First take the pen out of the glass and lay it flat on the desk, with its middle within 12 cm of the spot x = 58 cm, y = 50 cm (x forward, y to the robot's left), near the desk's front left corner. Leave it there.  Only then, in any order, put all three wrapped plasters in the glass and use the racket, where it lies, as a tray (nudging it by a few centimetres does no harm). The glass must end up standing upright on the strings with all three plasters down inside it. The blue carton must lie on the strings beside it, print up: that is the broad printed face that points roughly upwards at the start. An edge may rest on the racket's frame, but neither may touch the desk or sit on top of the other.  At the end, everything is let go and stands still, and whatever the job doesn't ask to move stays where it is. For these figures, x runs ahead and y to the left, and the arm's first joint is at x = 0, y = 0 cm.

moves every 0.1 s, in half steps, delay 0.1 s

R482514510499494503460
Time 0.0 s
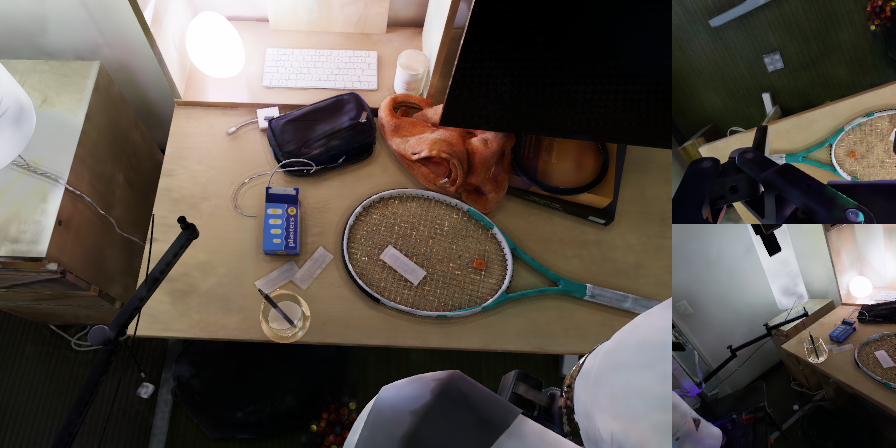C567 R553624249523597495413523544088e474565150

R466530521499488503460
R433556541500474507460
R408578557500462510460
R387596572501452512468
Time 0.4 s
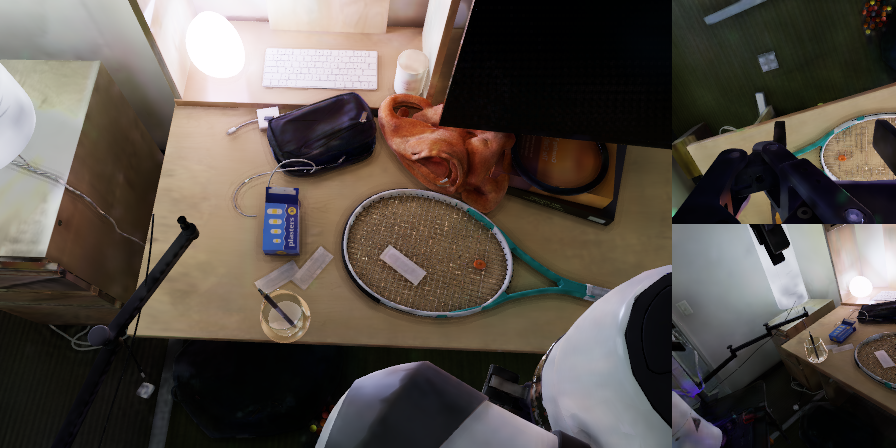C567 R546630254521598496409521536056e475565150

R379606578502446513477
R374610578503442515487
R374610578505440514500
R374608578505440514500
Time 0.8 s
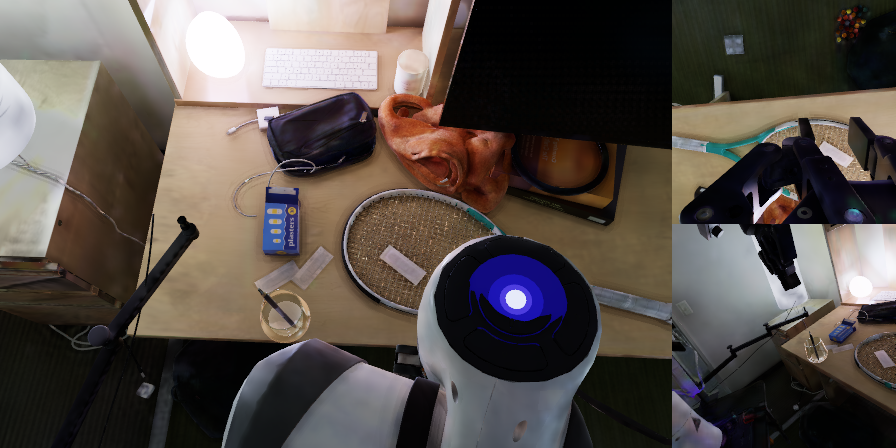C567 R527645266515599501402515510032e477564153

R374608578506440515500
R375606580506440515500
R375606580507440514500
R377606582507440514500
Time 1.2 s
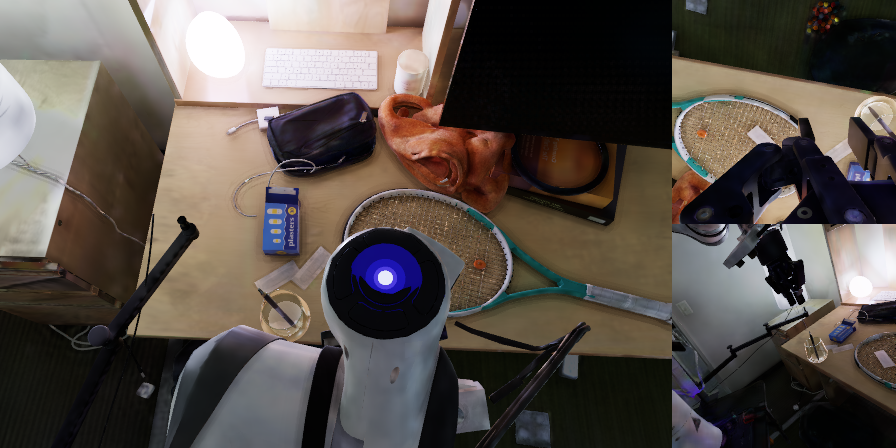C567 R510659276508600506402509484032e479564159

R374606581507440514500
R372606582507440514500
R373606584509442513500
R373606584510442515500
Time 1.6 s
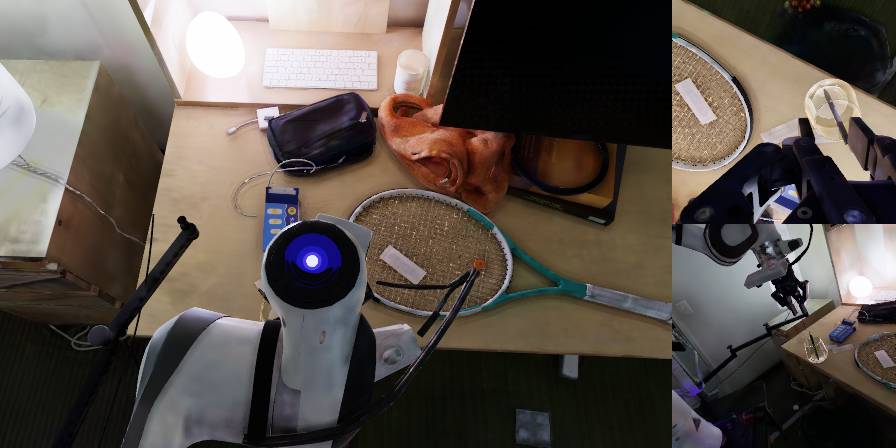C567 R490675288499599510410503456032e481564171

R375608587512442514500
R391606582511444512500
R405608577512448511500
R435594561510460508500
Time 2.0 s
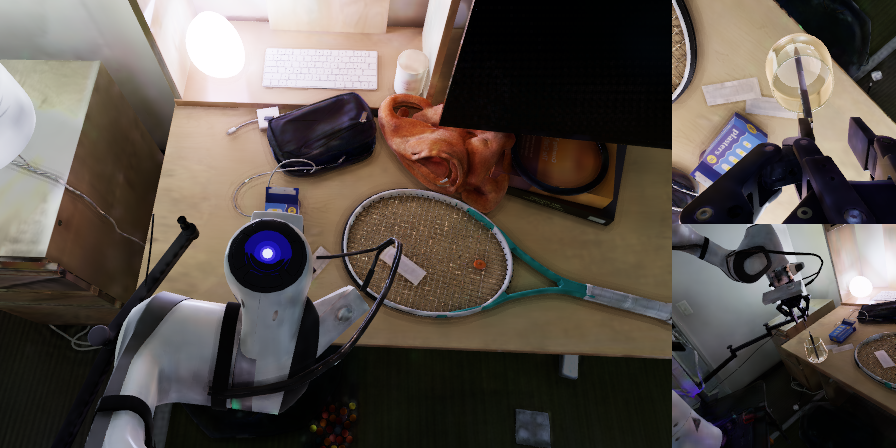C567 R470693299488598513429501430032e480567189

R458578548509468506500
R481546532508480504500
R491520523505488504500
R497500517505494504500
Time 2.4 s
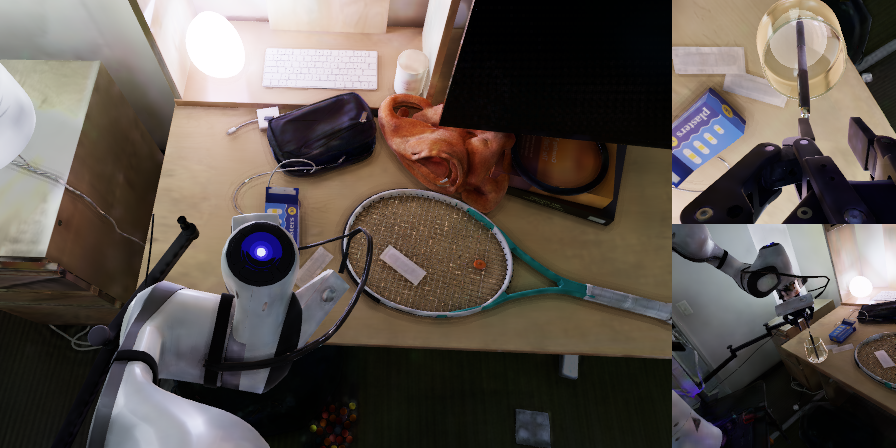C567 R465704303485598513438501422032e480571199

R498492511
R498490508
R499492506
R501494504
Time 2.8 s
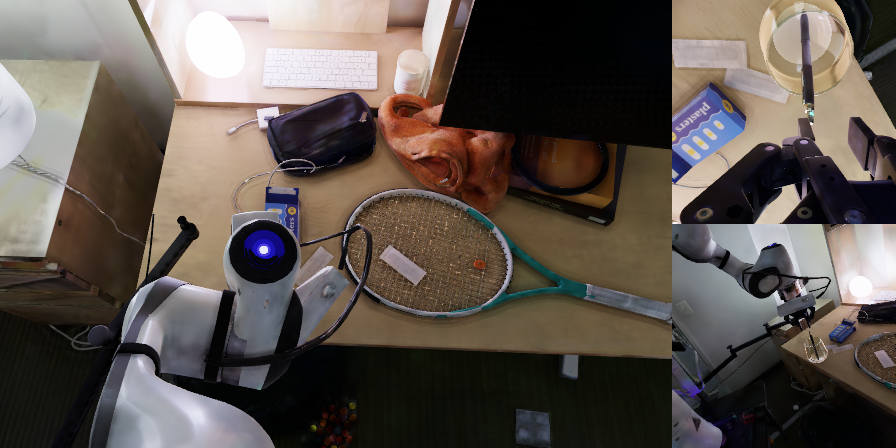C567 R464703304484598514439501421032e480572200

R502496503
hold
hold
hold
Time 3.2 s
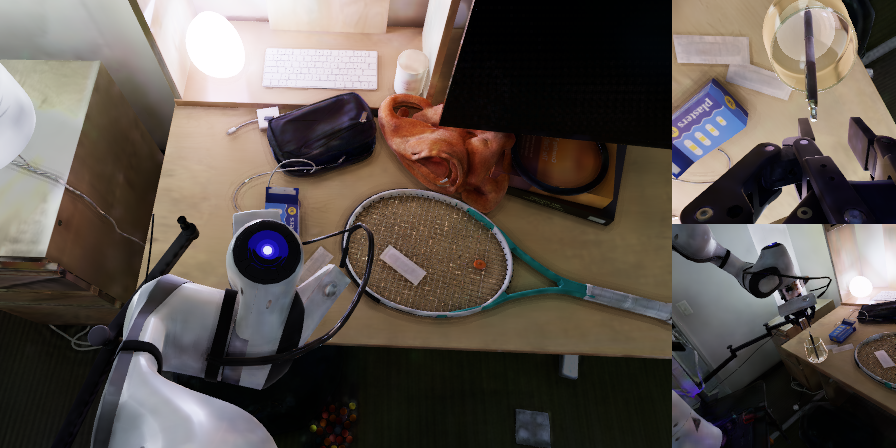C567 R465703305483597515439502421032e480572200

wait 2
R504512499
R508526502
R509542503
R508556504
R503560505
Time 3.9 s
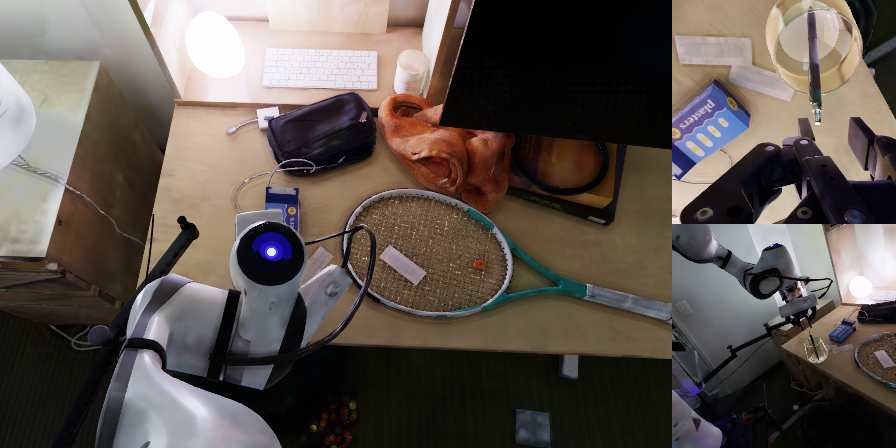C567 R465705305483597516439502421032e480572201

R499556506
R497550507
R494544509
R496532508
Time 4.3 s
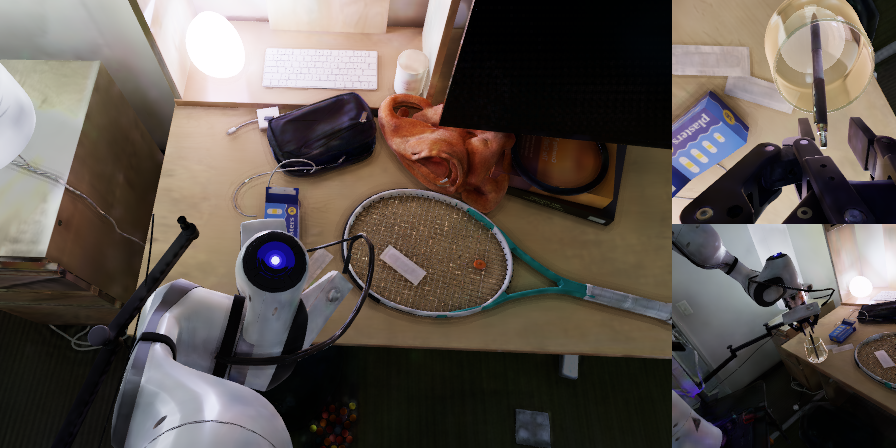C567 R466712305483597515439502421032e481575206

R497522509
R498514508
R498508508
R500508507
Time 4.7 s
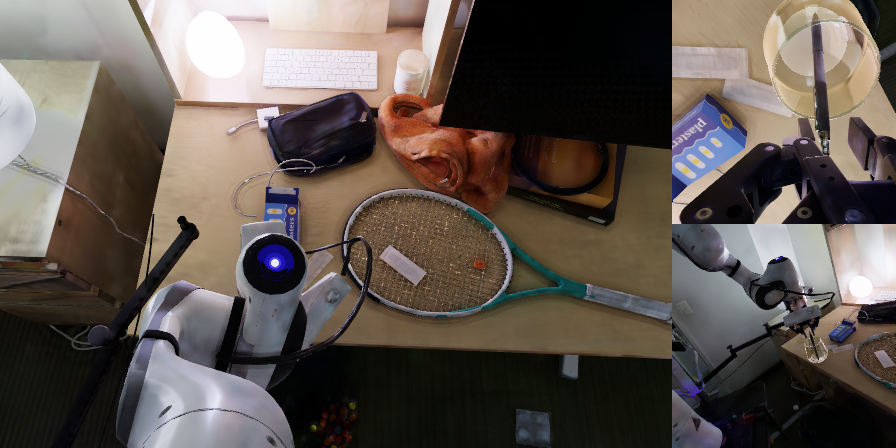C567 R465714306483597515439502421032e481576208

R499508506
R499510506
R499508503
R499506503
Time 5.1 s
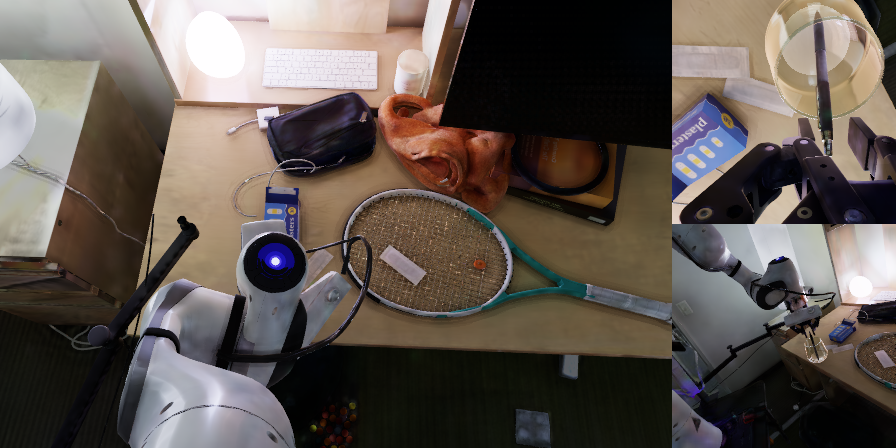C567 R465715306483597515439502421032e481576208

hold
hold
hold
hold
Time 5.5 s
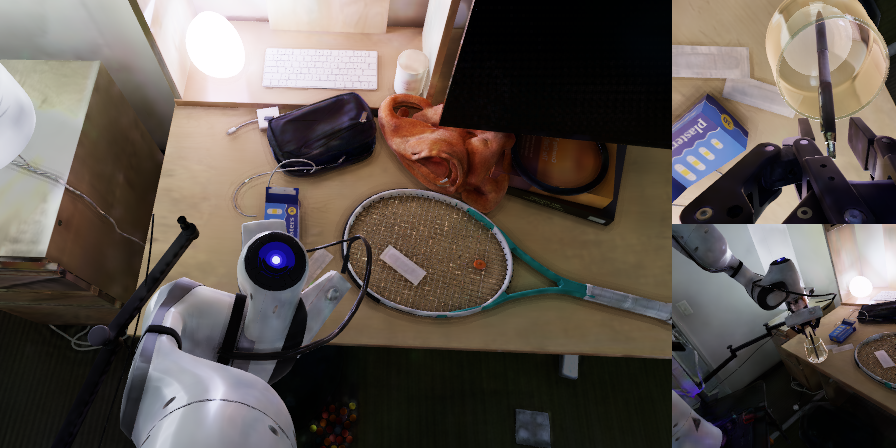C567 R465715307483597515439502421032e481577209

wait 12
R501498497499500498469
R501498497499500498469
R501498497499500498472
R501498497499500498482
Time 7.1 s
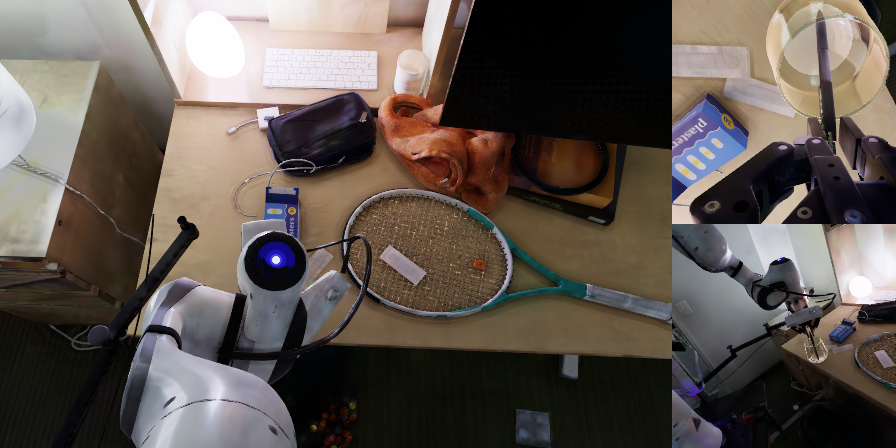C567 R465715307483597515439502421009e481577209

R501500497499500498492
R501500497499500498493
R495478503499500498493
R490454510
R482424520
R476402526
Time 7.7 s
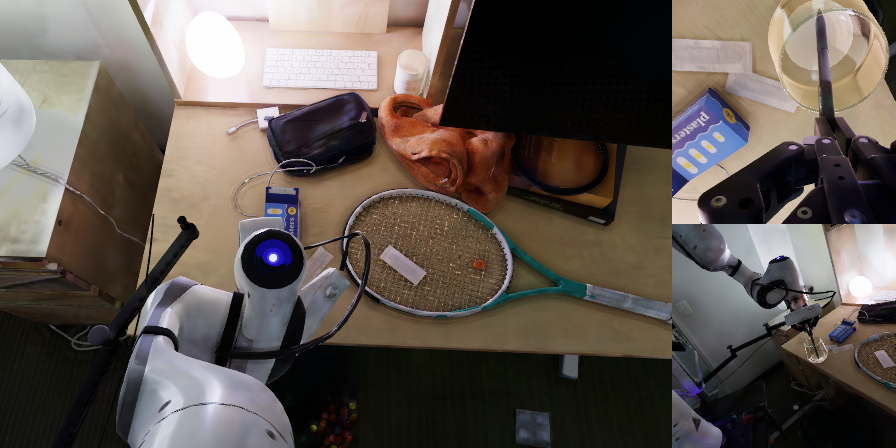C567 R464712308483597516440502420008e480576208

R474390530
R475386531
R480404528488518503493
R482424524481534508493
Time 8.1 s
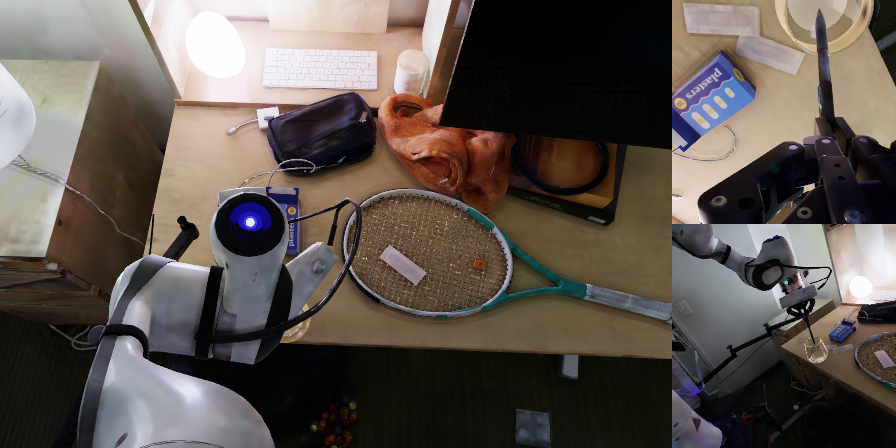C567 R460696312483597516439502421008e479573202

R487456523468552510493
R491482526459562511493
R491510530452570511493
R491536537449574510493
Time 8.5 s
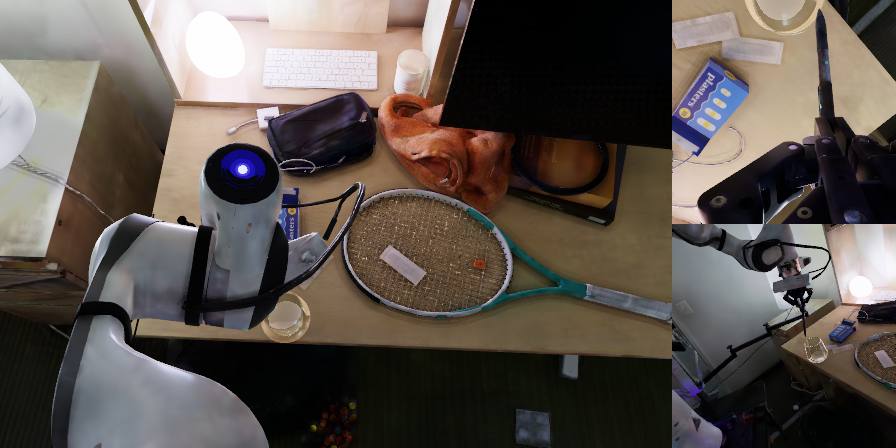C567 R458686313479598505420486442008e479573203

R488564547446580513493
R482582551445586516493
R475596556442590518493
R470604559440594519493
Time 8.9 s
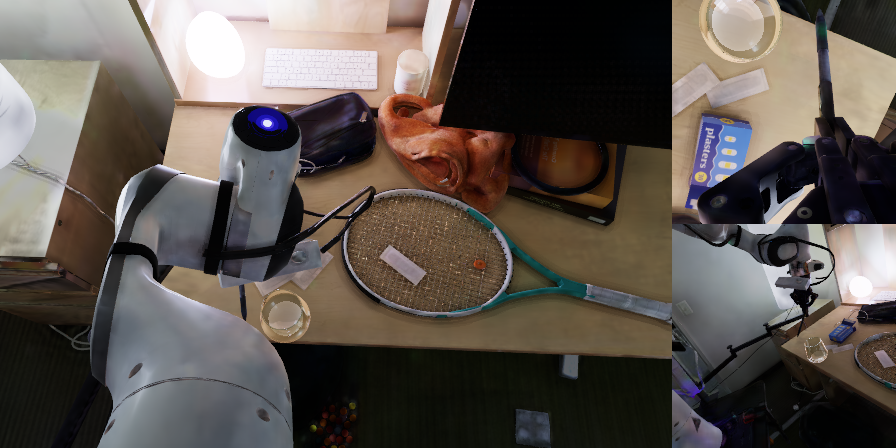C567 R457694317472595489406471484008e480581214

R462610562440594519493
R459614564441596516493
R451618563440596514493
R445620562439594513493
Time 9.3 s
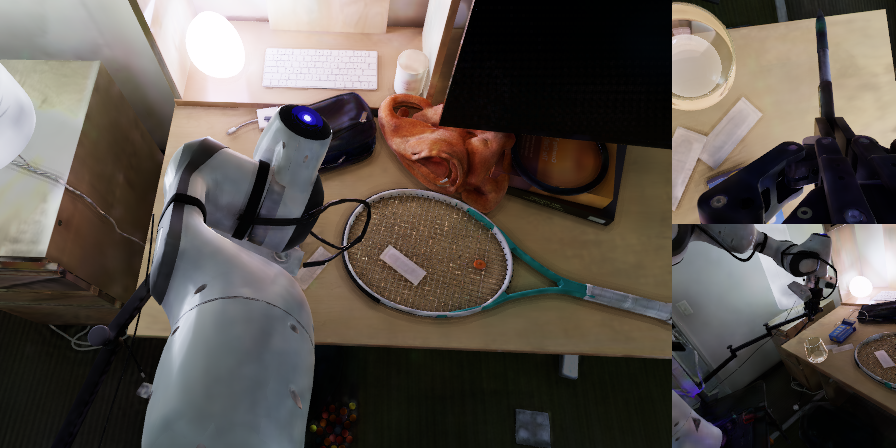C567 R453706322459589481411466531008e481593227

R437620557436594510493
R432620556436592505493
R438612547438584501493
R442604539443574498493
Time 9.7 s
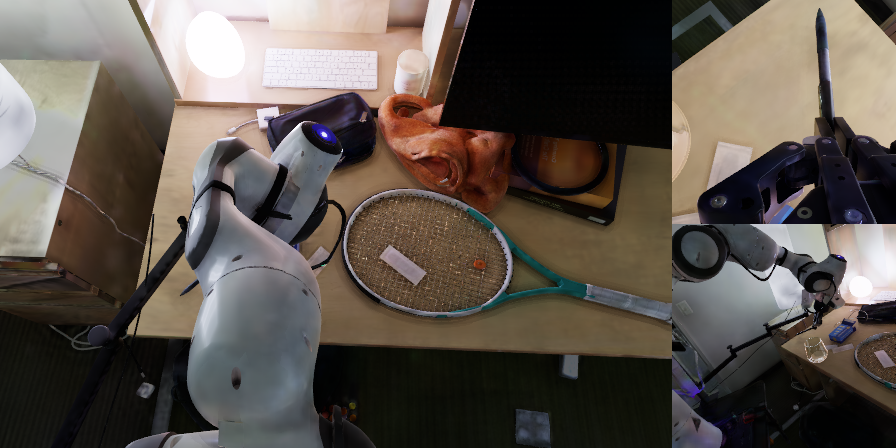C567 R444724329445580478442482580008e481610238

R459588528456552499493
R472576519468534500493
R485560513479520502493
R491550511487512502493
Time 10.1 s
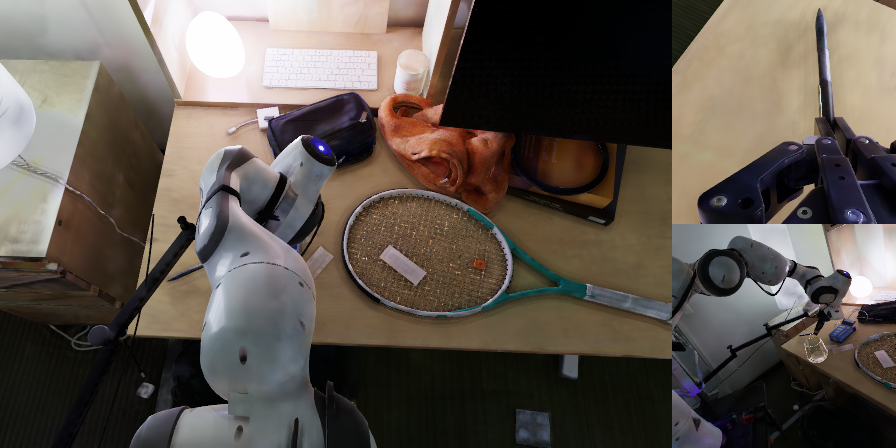C567 R440735331441578477460497592008e480621242

R493534507491508501493
R493524505492506503493
R492516503494506502493
R493514500494504502493
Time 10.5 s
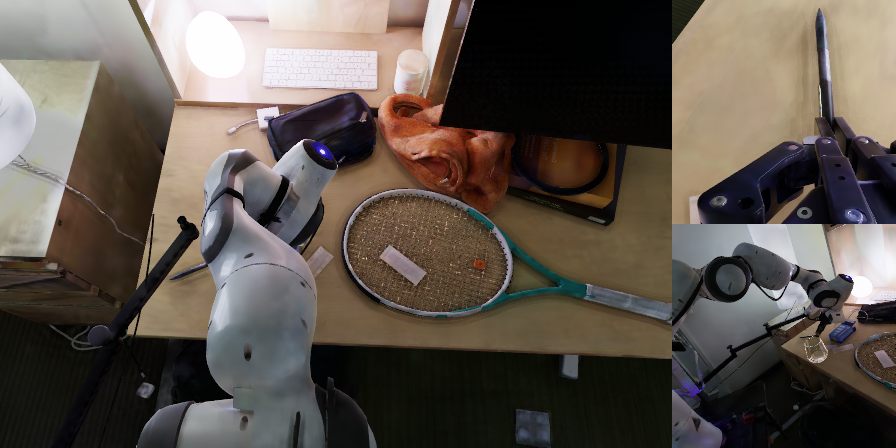C567 R440738332441577477461498592008e480625243

R493514500494504502493
R493514497494504502493
R494514499494504502493
R494512499
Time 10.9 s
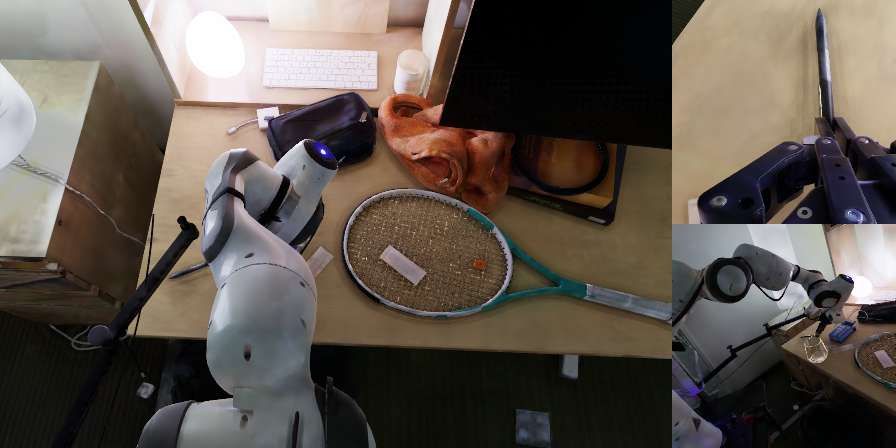C567 R439738332440577476463500593008e479626244

R496508501
R498502501
hold
R503496501
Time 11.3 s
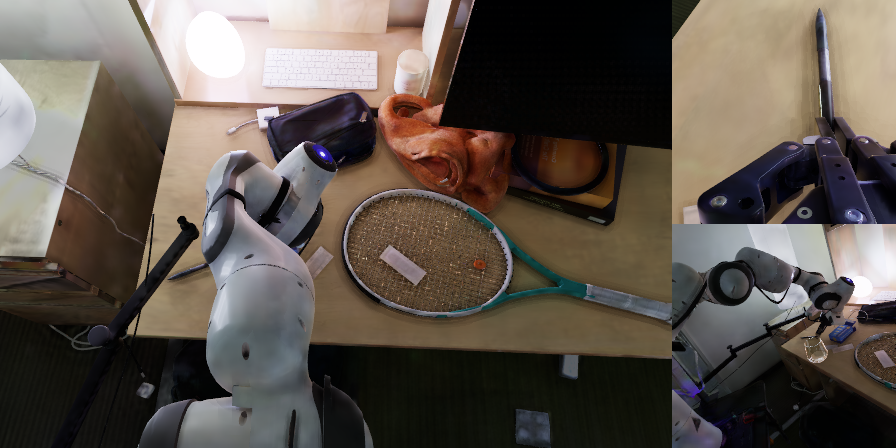C567 R438740332440576476463501593008e479628244

R502496499
hold
hold
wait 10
R501498497500500500540
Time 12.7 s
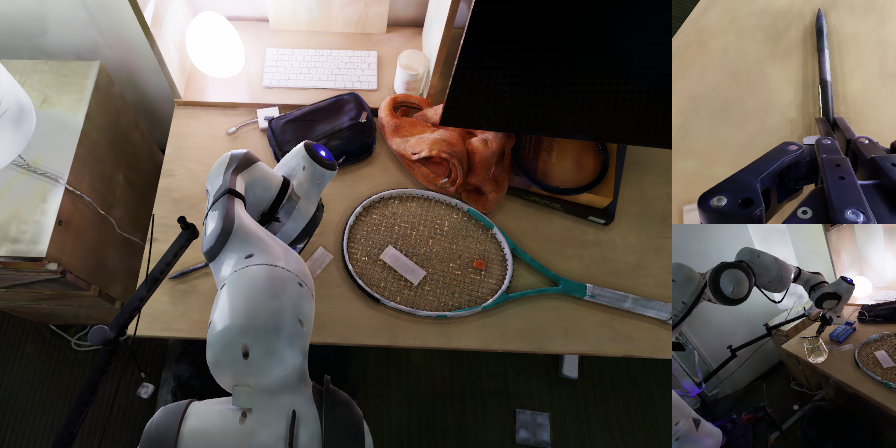C567 R439740332440576476463501593008e479628244

R502496499500500500540
R508478502500500500540
R516458506500500500540
R528434505501502497540
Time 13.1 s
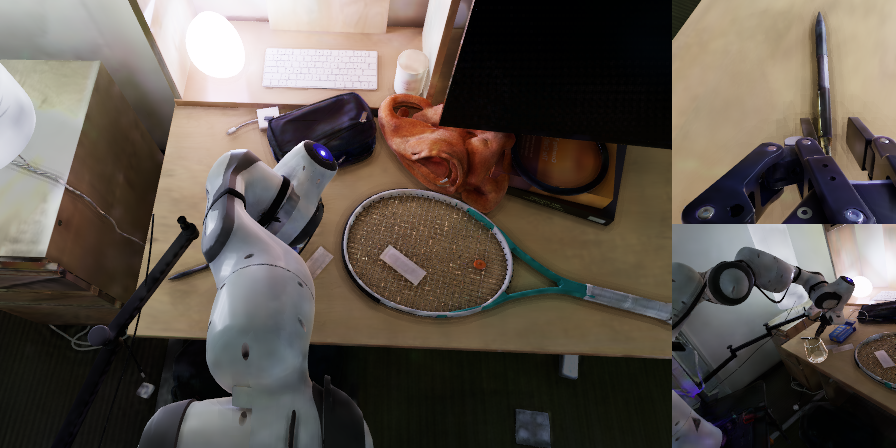C567 R439738333440576476463500593039e479626244

R538418503499504496540
R558398485497508488540
R573386465493514483531
R590390436493518478522
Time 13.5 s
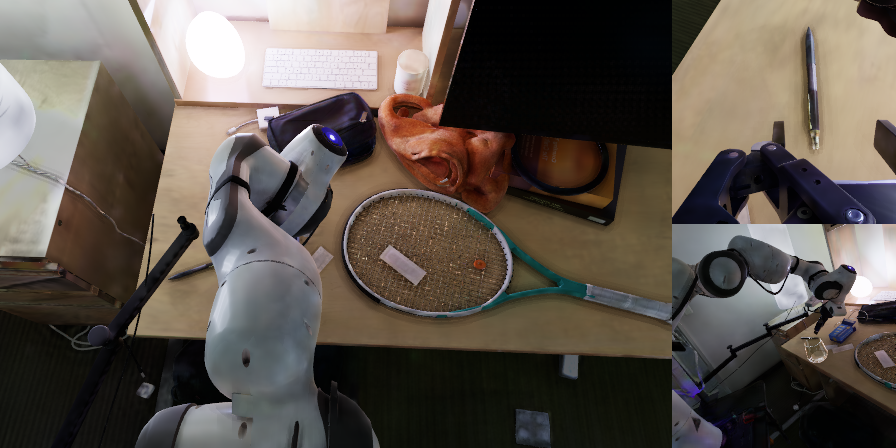C567 R445725334441577479468501595076e481617240

R602398411493520476513
R615426388496520473500
R623450375502520472500
R628480372508518473500
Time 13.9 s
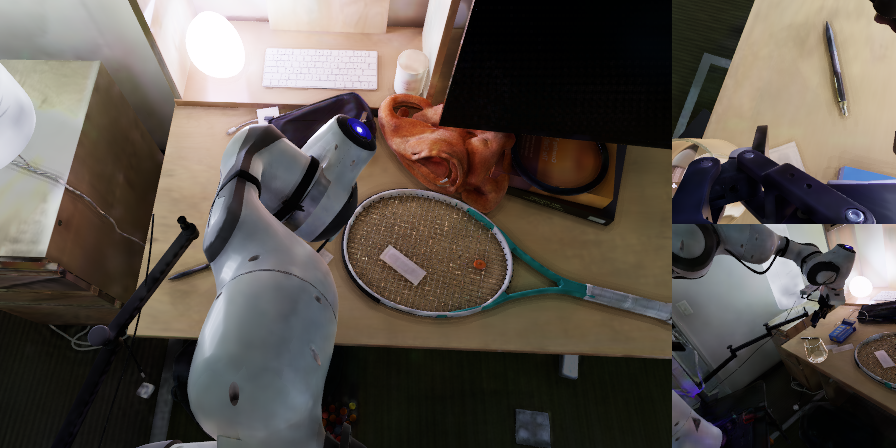C567 R461711323446582482479507597088e482598231

R628498372512514475500
R610512389514508478500
R593520405515504483500
R555522436514500485500
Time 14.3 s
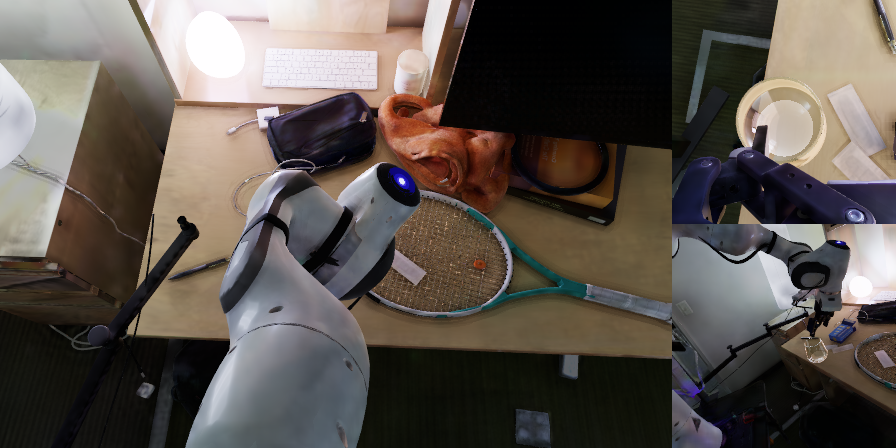C567 R476711308452587489488506599088e484585220

R528524459513498487500
R510514486510496490500
R502506503509496492500
R500500514508494494500
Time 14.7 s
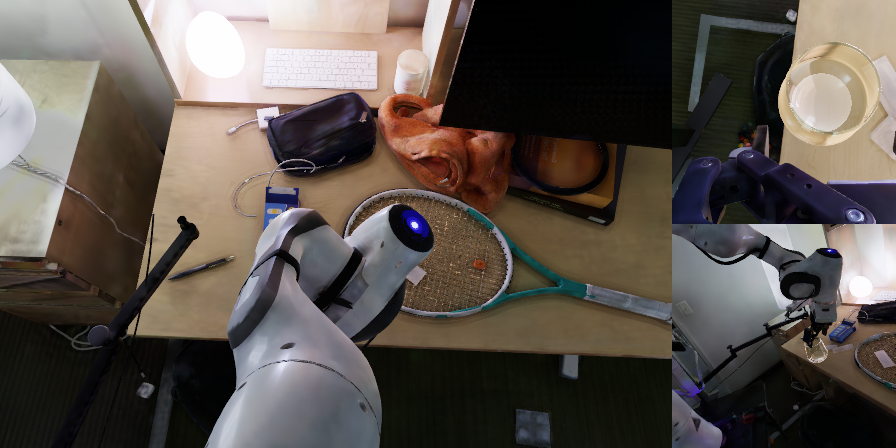C567 R481715299455589492491504600088e485581215

R501498519508494494500
R502498521508494494500
R502498521508494494500
R501498516507494495500
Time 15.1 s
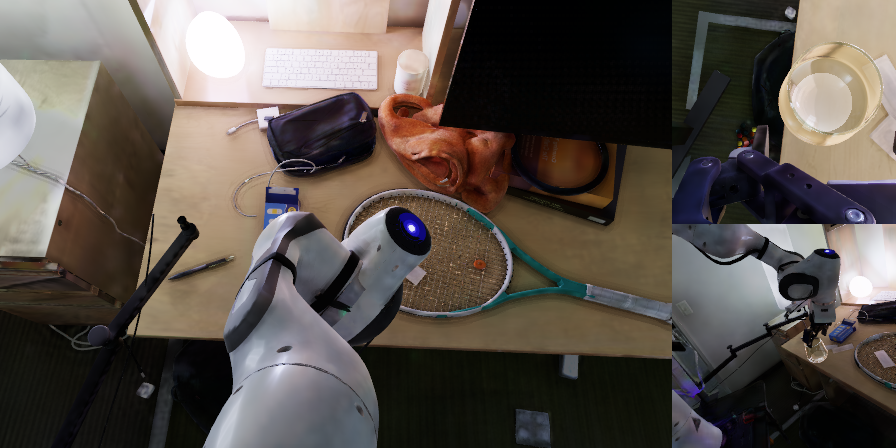C567 R481715300457590494491502600088e485580214

R502498511505496497500
R505500507
R505500504
R504500499
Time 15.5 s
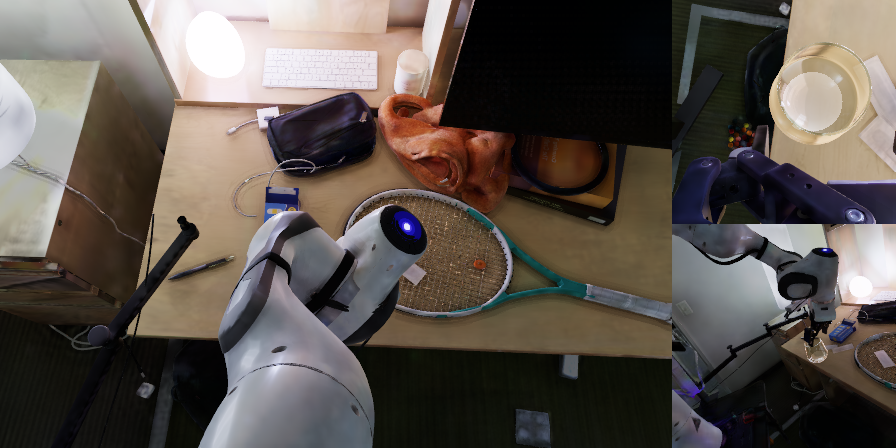C567 R481715302458591495489500599088e484580214

hold
hold
hold
hold
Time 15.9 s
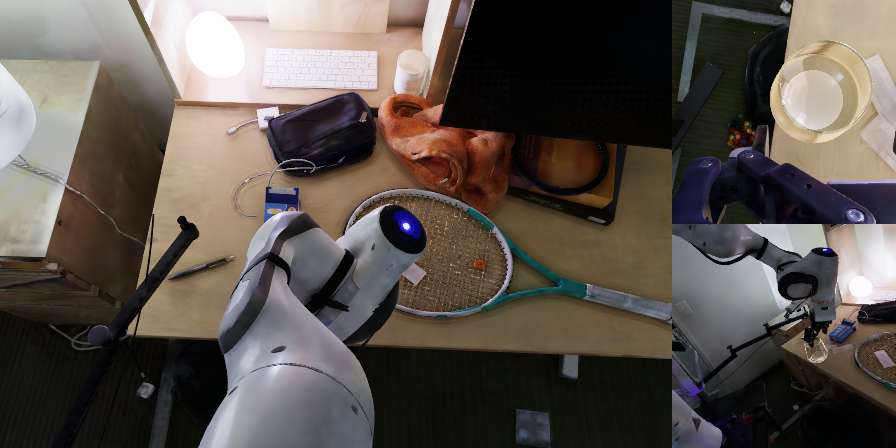C567 R481715301458591495489500599088e484580214

R486508500
R472518498
R456526496
R447536493
R447538493
R449536496498506501500
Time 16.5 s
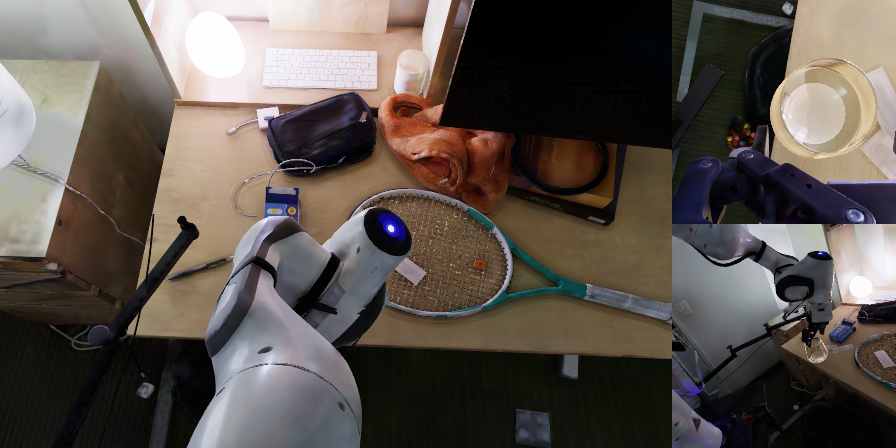C567 R476717300459591494485500599088e483581214

R456534499497508502500
R460530501498508504500
R471524503498510504500
R481518504498510504500
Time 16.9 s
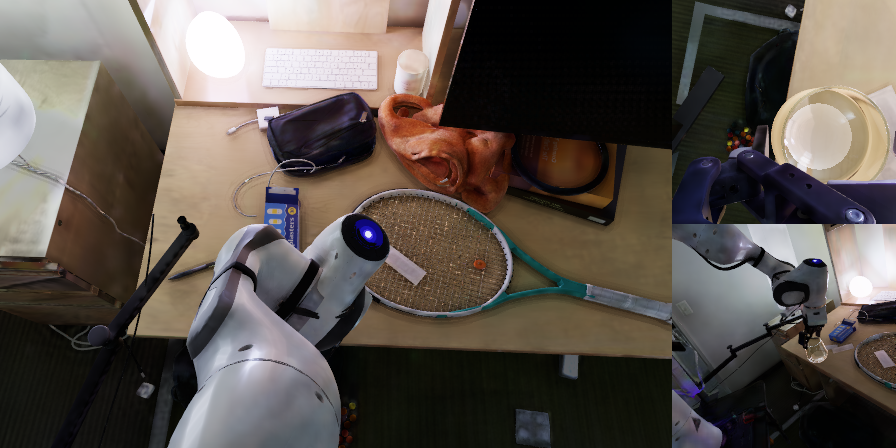C567 R470720300459591494485500599088e482581215

R486514505498508501500
R489512505498508501500
R489512505498508501500
R489512502498508501500
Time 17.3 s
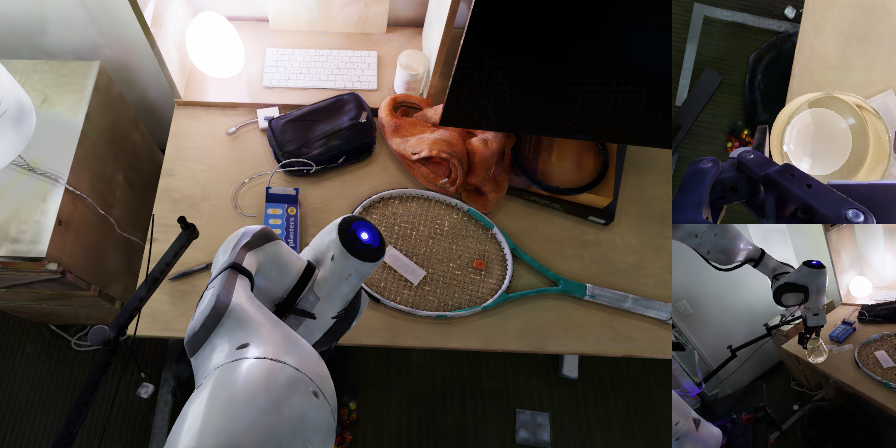C567 R470721300459591494485500599088e481582216

R492510503498508501500
R494508502
R498504501
hold
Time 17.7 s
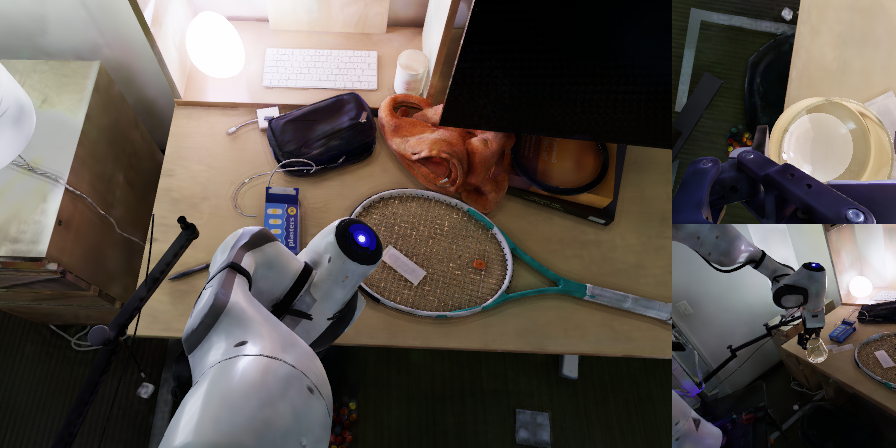C567 R468722300458591495489501599088e481582217

hold
hold
hold
R503498501500500500460
R500498500500500500460
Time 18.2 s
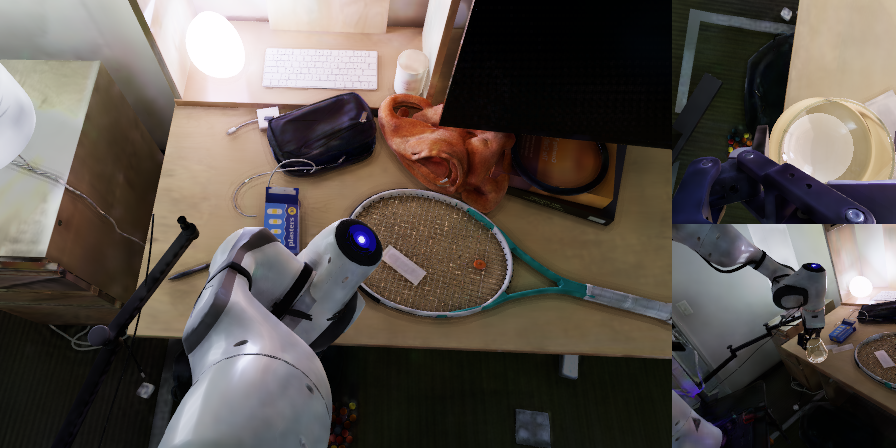C567 R469722300458591495489501599087e481582217

R500498500501500502460
R498500501501498502460
R498500501500498500460
R499500498500498500460
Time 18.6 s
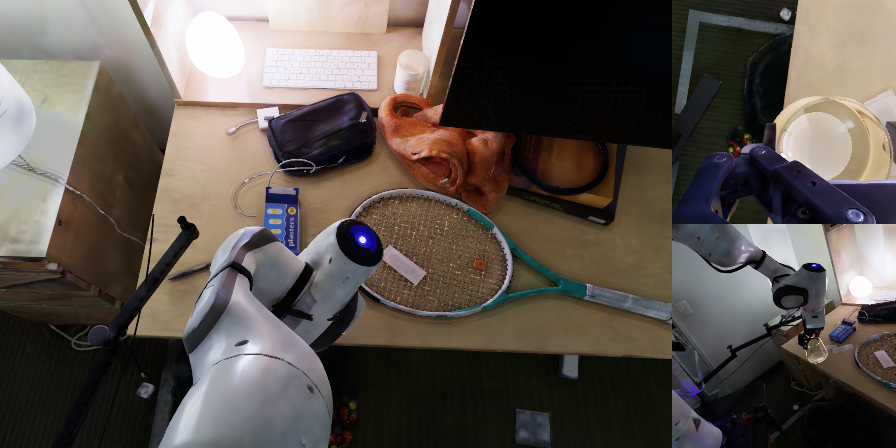C567 R469722300458591495490501599077e481582216

R500478500
R500458500
R508438504500502500490
R513424508500506500490
R540422526497512499490
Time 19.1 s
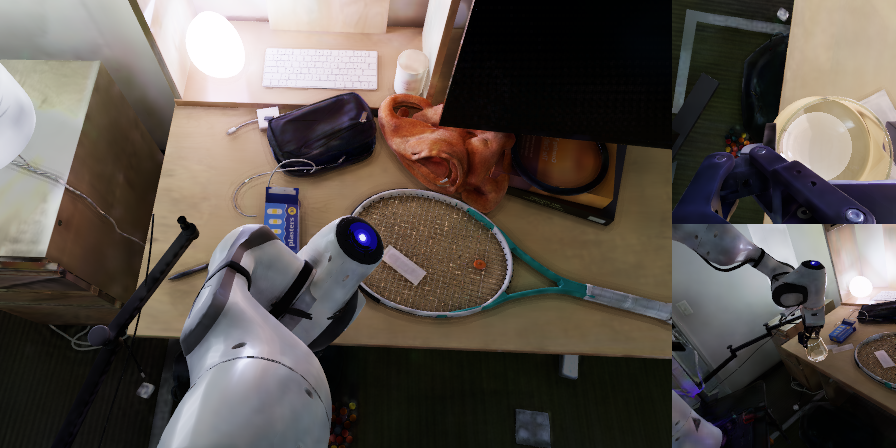C567 R469718302458591497491499600077e481581215

R564428544494518499490
R599446571493524497490
R624462593492528496490
R641480607492532496490
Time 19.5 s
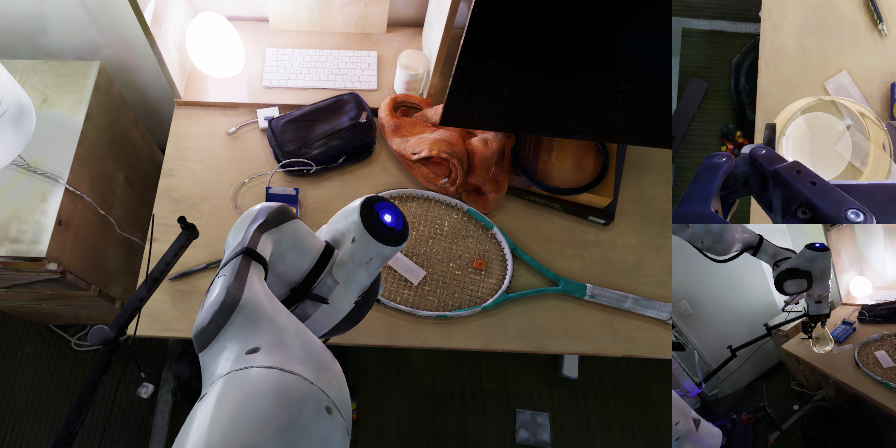C567 R480708311458591503503498600077e483581215

R646496618492532496490
R646508626492534498490
R645512628493534500490
R643512632494536502490
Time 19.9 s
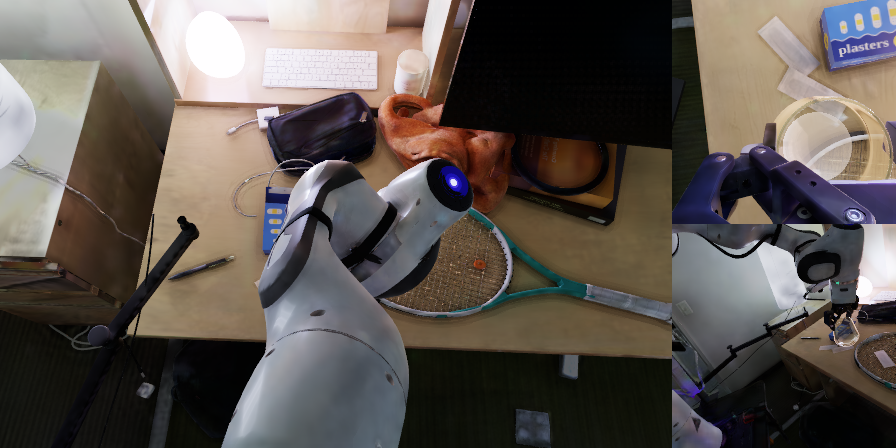C567 R501706327461591510522498598077e489589222

R643510635495536503490
R632514630496536505490
R622520625497534507490
R593534601497528507490
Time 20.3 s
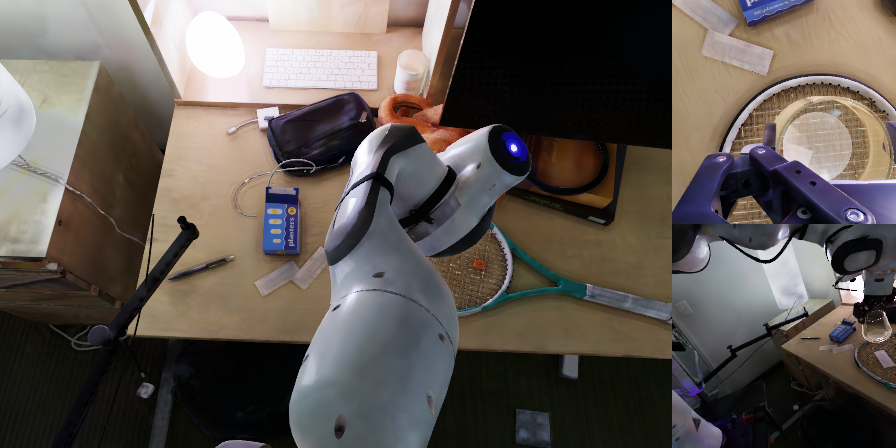C567 R522706345463591517539498592077e497602231

R568546579497524507490
R538556552497516507490
R517560532497510507490
R505550518498506504490
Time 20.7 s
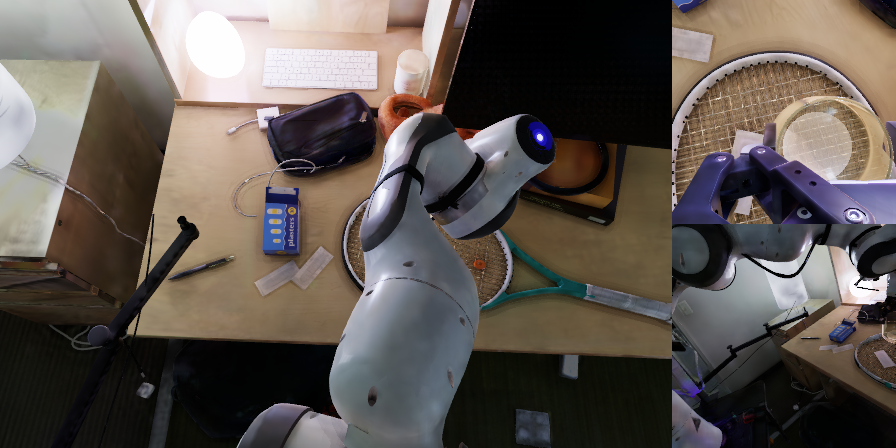C567 R530714353464591521548499588077e502615237

R503538512499504506490
R505520511
R505508511
R507500510
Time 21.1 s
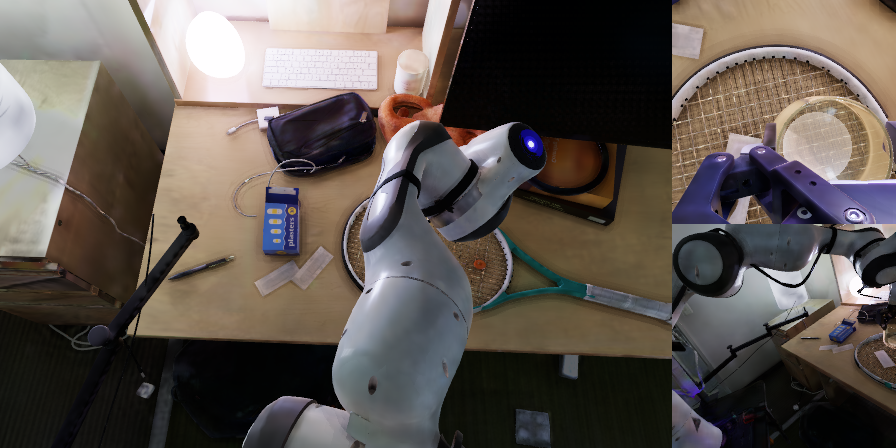C567 R530719354464591520548500588077e503620239

R507498507
R506498505
R504500502
hold
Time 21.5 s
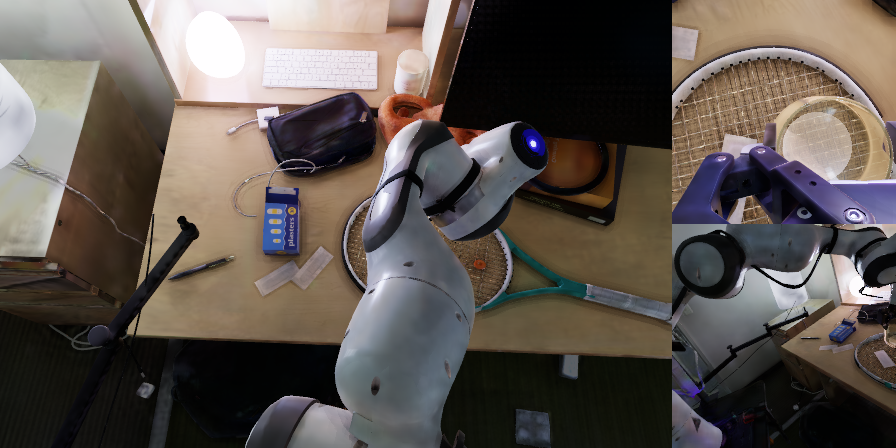C567 R531719355464591521549500587077e503620239

hold
R497502499
R496500498
R496500498
